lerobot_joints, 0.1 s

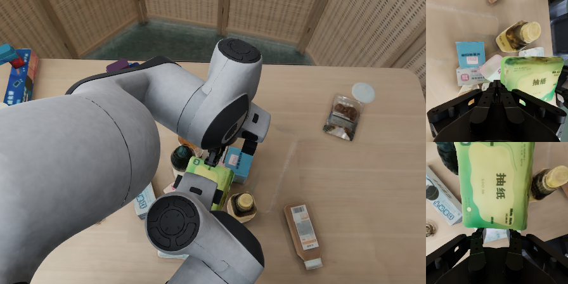R joints 29 -21 31 -164 6 149 26, 216 43 156, 13 -3 -99, -30 -95 -1, 40. L joints -14 1 -19 -136 -3 125 30, 368 -2 174, -20 7 -98, -94 28 21, 1. Camera 112 12 895, 38 -1 -92, 5 -100 3
{"right_j1.pos": 28.7, "right_j2.pos": -20.7, "right_j3.pos": 31.4, "right_j4.pos": -164.1, "right_j5.pos": 5.7, "right_j6.pos": 148.7, "right_j7.pos": 26.5, "right_grip.pos": 47, "left_j1.pos": -14.0, "left_j2.pos": 1.4, "left_j3.pos": -19.5, "left_j4.pos": -135.7, "left_j5.pos": -2.6, "left_j6.pos": 125.0, "left_j7.pos": 30.0, "left_grip.pos": 2}

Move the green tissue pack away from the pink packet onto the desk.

{"right_j1.pos": 31.4, "right_j2.pos": -35.0, "right_j3.pos": 24.7, "right_j4.pos": -161.9, "right_j5.pos": 7.7, "right_j6.pos": 135.3, "right_j7.pos": 20.2, "right_grip.pos": 47, "left_j1.pos": -14.1, "left_j2.pos": -7.6, "left_j3.pos": -19.1, "left_j4.pos": -135.9, "left_j5.pos": -7.5, "left_j6.pos": 112.0, "left_j7.pos": 33.4, "left_grip.pos": 1}
